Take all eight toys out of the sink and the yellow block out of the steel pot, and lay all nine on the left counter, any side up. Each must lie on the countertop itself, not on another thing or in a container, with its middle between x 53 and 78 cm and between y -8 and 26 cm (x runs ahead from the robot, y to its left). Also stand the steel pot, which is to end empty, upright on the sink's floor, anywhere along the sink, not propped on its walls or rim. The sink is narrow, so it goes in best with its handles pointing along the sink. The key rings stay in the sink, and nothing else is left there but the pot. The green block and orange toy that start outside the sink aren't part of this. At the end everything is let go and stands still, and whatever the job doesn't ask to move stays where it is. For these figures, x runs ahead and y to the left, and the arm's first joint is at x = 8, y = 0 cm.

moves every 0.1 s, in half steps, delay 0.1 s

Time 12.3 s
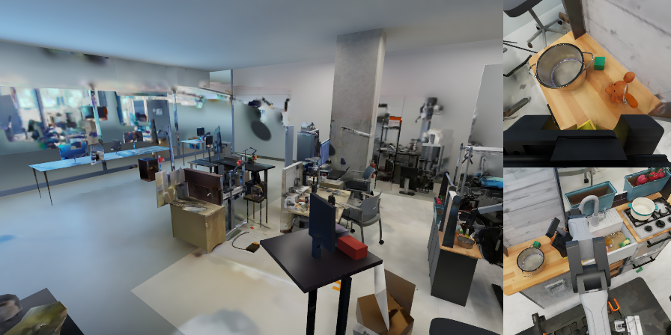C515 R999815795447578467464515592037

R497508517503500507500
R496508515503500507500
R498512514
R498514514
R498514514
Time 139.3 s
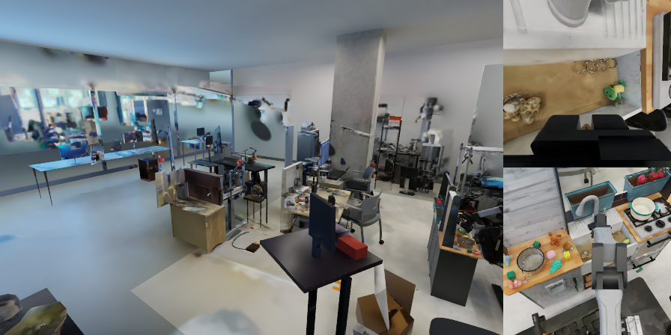C515 R999831839507590543562462568000

R464458484501498506500
R464458479499498507500
R467458476498498505500
R468458479498498505500
R470460483
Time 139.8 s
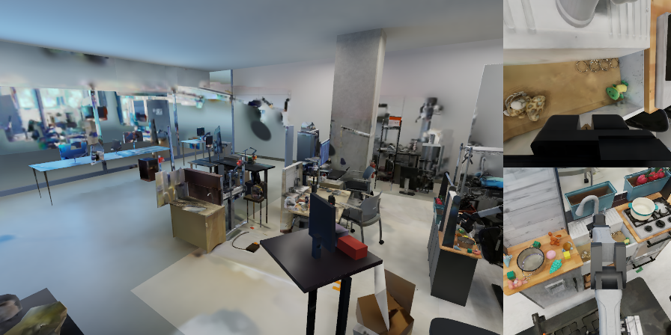C515 R999830837506591542562464570000

R472462487
R473462488
R473462488
R476464491
R480472500504500505500
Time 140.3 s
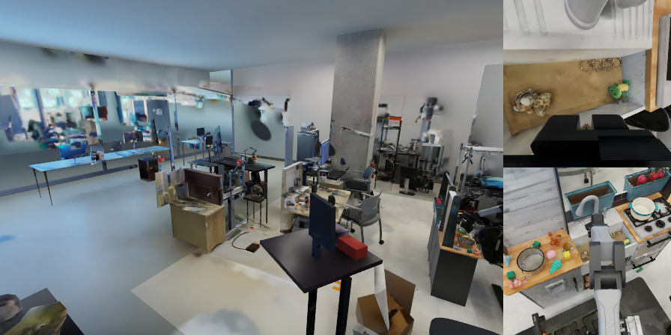C515 R999828834506591540562465571000

R488480508504502505500
R495488509
R499494507
R501496506
R501496506
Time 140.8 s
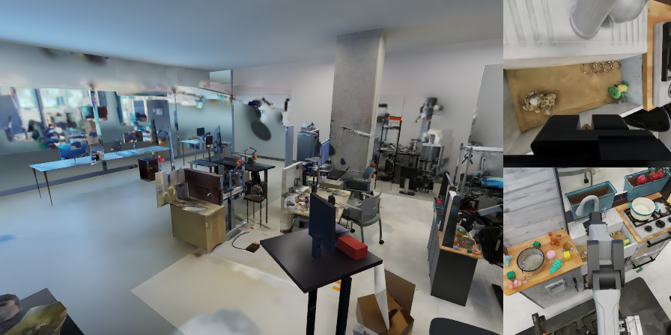C515 R999826834504591541563465570000

R501498506
R498496505
R498496505
R497496503
R497498503
R499498503
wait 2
R493468508505500502500
R486438513509500505500
R494442531518504505500
R506462548523506503500
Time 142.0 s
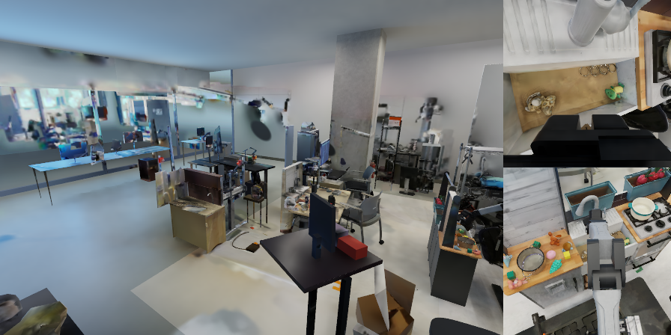C515 R999818838501588547564464568000

R530506555528510498500
R550544552529514491500
R561556532518514487500
R571560531517514484500
R571570529514514483500
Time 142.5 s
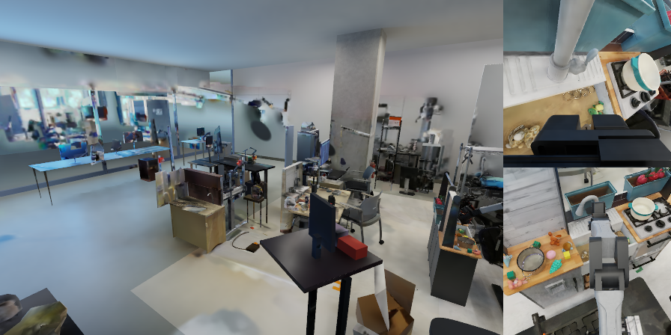C515 R999812852496574567571454554000

R569578526511512482500
R567588516502510479500
R560588510496508482500
R548572513495506485500
R540558515497506488500
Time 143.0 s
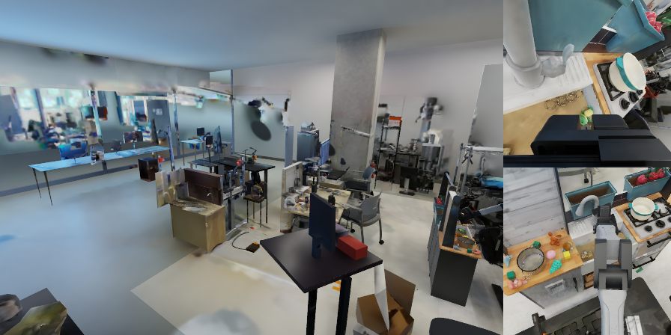C515 R999815860502566575572447545000

R535552508497504488500
R537564499494504487500
R538578491492504486500
R539588489490504487500
R542590487490504487500
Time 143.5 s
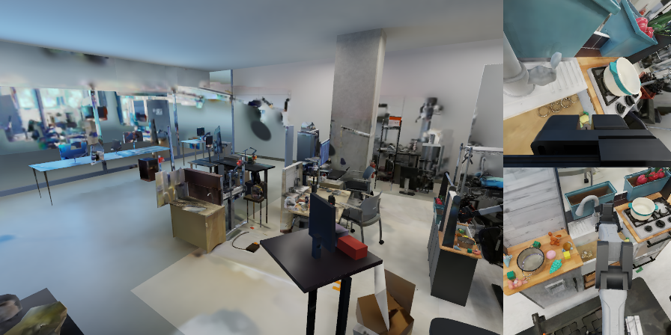C515 R999813865502563577573446543000

R540584486490504487500
R537574485491504489500
R533566485491504489500
R530564484491502489500
R529562487491502491500
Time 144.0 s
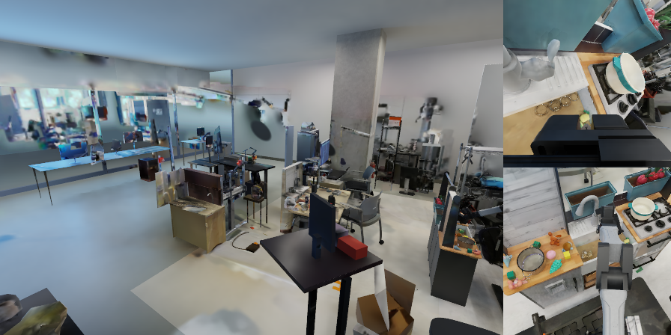C515 R999816865503564577572446543000

R530564484491502489500
R529560482491504491500
R522546486492502493500
R512524492496502495500
R502504499
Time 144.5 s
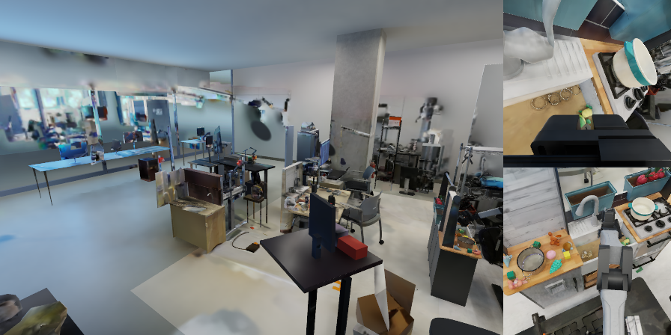C515 R999825862506567574570444545000

R495492504
R495490504
R496494502
R496494502
R496496502
R496496502
R496496502
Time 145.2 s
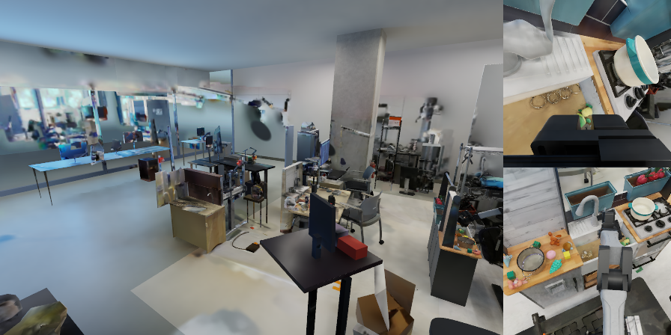C515 R999825863507567574570444544000

hold
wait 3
R505510506502498504500
R512520517503496505500
R517536523502492510500
R527556525500488515500
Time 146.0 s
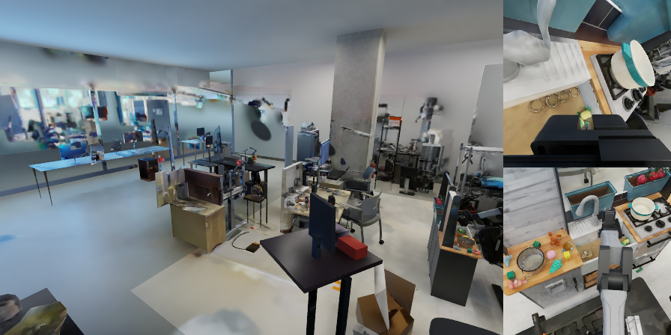C515 R999824865505565576571444543000

R527568521498484514500
R523570511495484513500
R510560507496484511500
R500546504497488508500
R494534505498490505500
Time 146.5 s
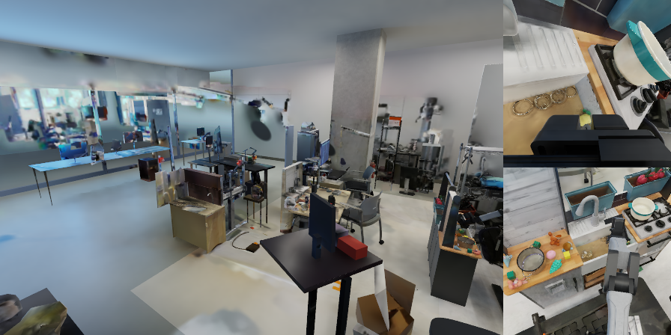C515 R999833869497564577573449545000

R495526504500492504500
R500522500499494503500
R505530497
R506532499
R508530498
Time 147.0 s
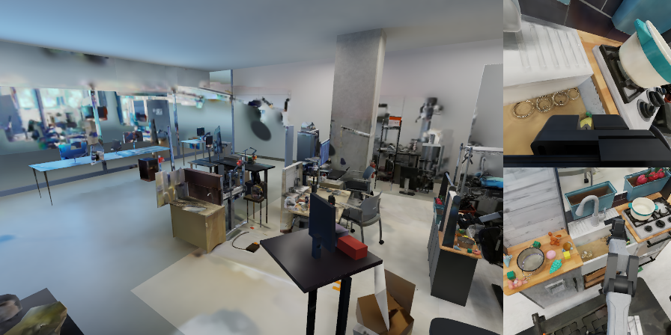C515 R999835871494563577573450547000

R509530496
R506528495
R506524495
R506522495
R506520495
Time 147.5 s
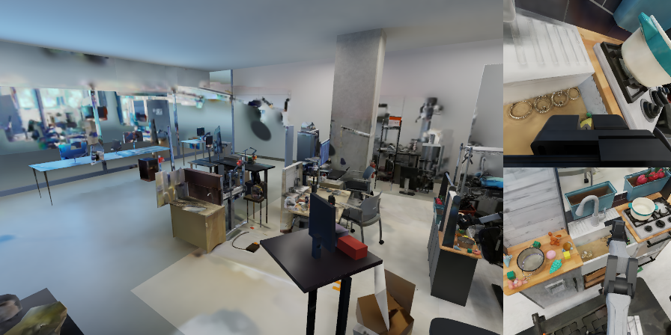C515 R999837871494563578573450546000

R506520495
R506520493
R507522492
R506520493
R504516494
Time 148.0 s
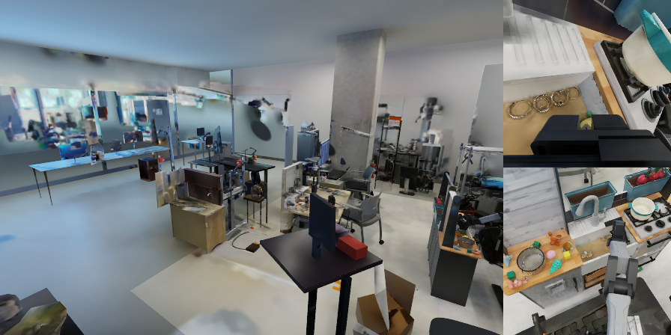C515 R999838871493563577573450547000

R501508497
hold
R498496501
R498496501
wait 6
R489500494498496496500
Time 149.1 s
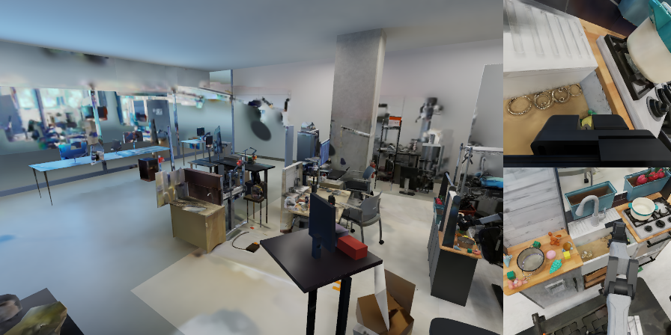C515 R999840870493564577573451548000

R479504488497492495500
R473506479497494493500
R473508475494496492500
R470508472494498492500
R474504477497498493500
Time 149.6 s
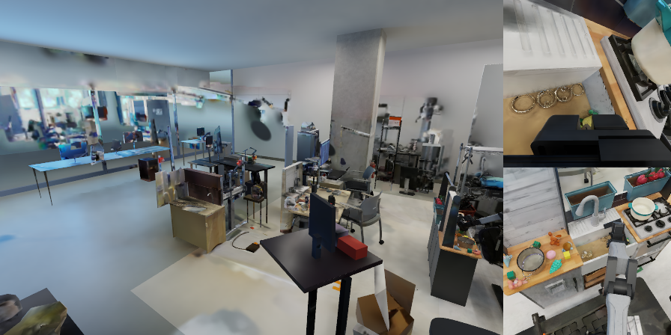C515 R999841869493565575571450550000

R481500482498502492500
R489502481498504490500
R493500479499506489500
R491498480501508488500
R490498478499506489500
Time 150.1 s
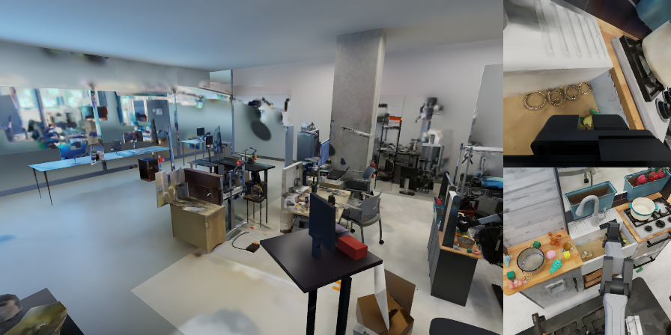C515 R999842866495567574568448551000

R491494484500504491500
R492496488499504494500
R494494492
R494494492
R493494494
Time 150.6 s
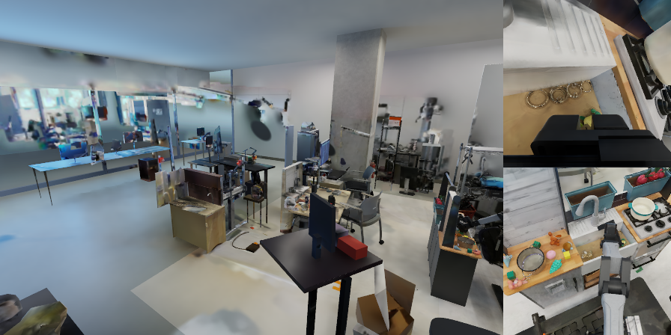C515 R999842864499566575567445550000

R492494493
R493494494
R492492497
R494494501
R496494502
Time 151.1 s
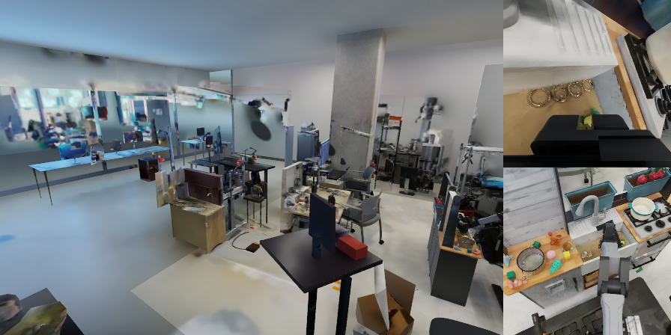C515 R999842863501567575566444550000

R497492503
R497492503
R497494503
R497494503
R497494503
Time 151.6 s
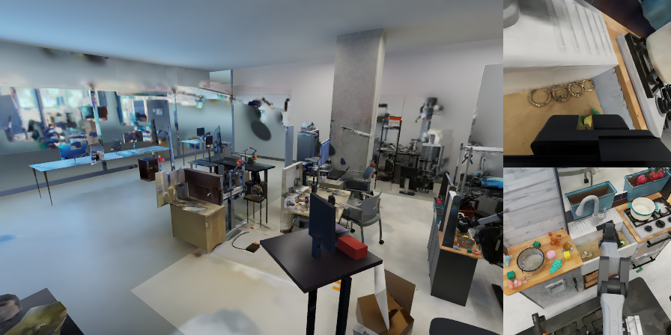C515 R999842863501567574567444549000

R497494503
R497494503
R497494503
R497494503
R497494503
R497496503
R499496503
R499496503
R499496503
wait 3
R492498488499502494500
R486498474500506487500
R478498462501508482500
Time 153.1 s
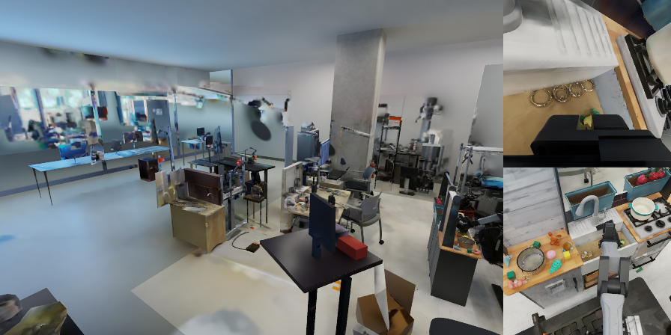C515 R999842862501567574567444550000

R476498454500510480500
R484498455502512479500
R492496459502514481500
R502494466505516482500
R506492471505516482500
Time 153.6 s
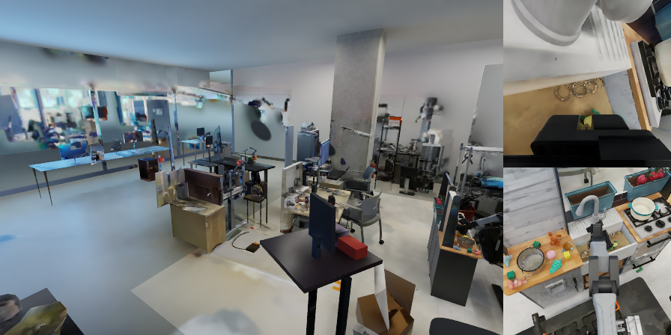C515 R999842854509568573561438550000

R504462485506514489500
R502432499507510497500
R500418504496504506500
R499414507485500516500
R496440495474496521500
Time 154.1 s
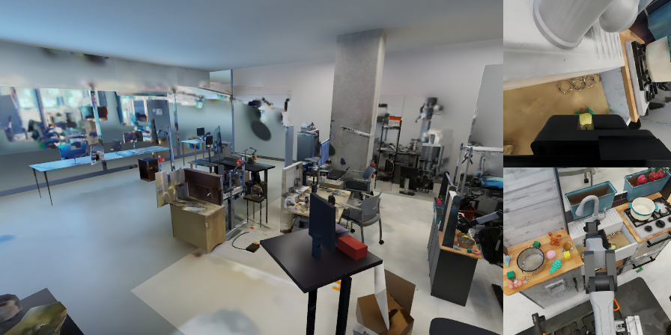C515 R999834849515569571560437550000

R502470486467494524500
R512502473464494521500
R515518467463494519500
R510520469470496516500
R503512477478496514500
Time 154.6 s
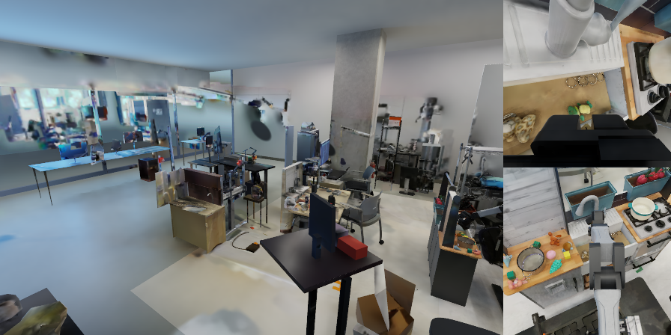C515 R999827844503585553564458565000

R501502484486498513500
R503496488489498509500
R508496488490500507500
R512498488492502506500
R513502490493502503500
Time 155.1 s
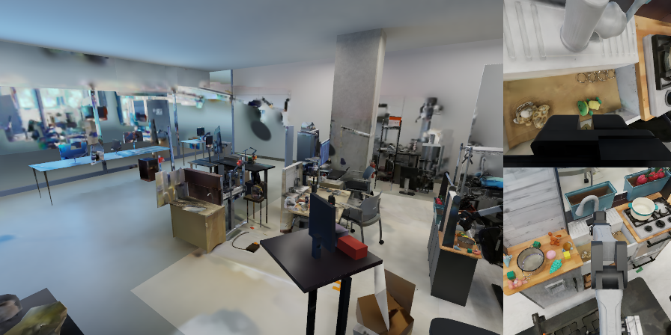C515 R999827840497589545564467569000

R514502496495502503500
R512502503
R515500504
R516500506
R516500506
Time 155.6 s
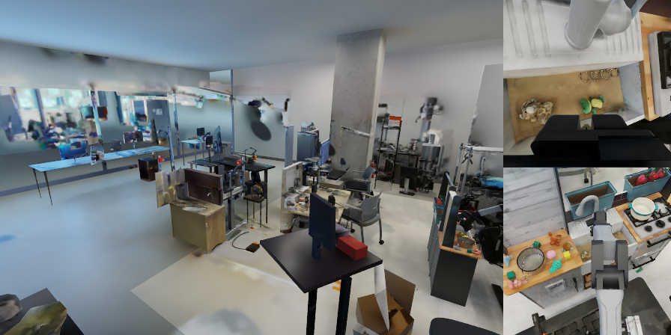C515 R999827839495590543564469570000

R513500505
R506500504
hold
hold
hold
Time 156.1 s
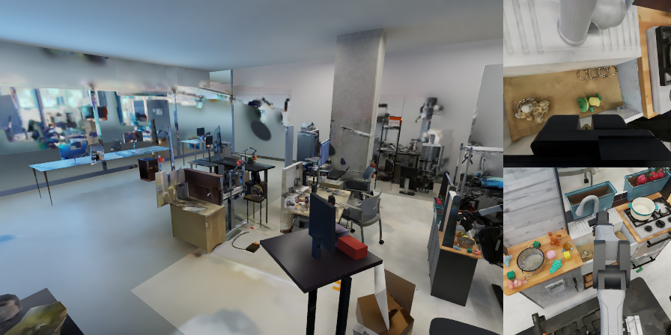C515 R999827839496590543565470570000

hold
R497510508503500503540
R496520515504500505540
R490536522510498508533
R488552527514498511511
R494572520512498508500
R508592498503496501500
